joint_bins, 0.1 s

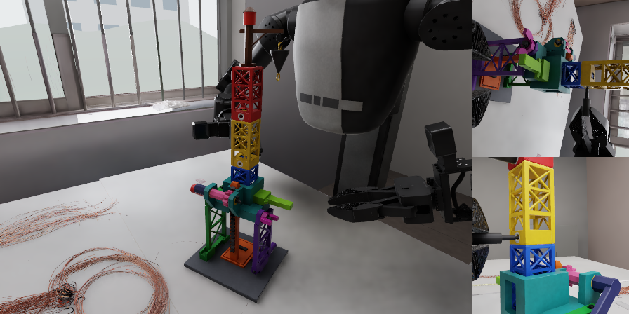R joints 13 -55 24 -124 -120 25 14, 304 -11 250, 38 93 -1, 1 -1 -100, 13. L joints 18 94 -50 -121 38 -40 4, 261 176 178, 52 -80 -31, -84 -54 0, 30. Camera 712 435 479, -57 -73 -38, -79 61 1

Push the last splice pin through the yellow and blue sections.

126 129 128 129 127 129 127 0 128 128 128 128 128 128 128 84
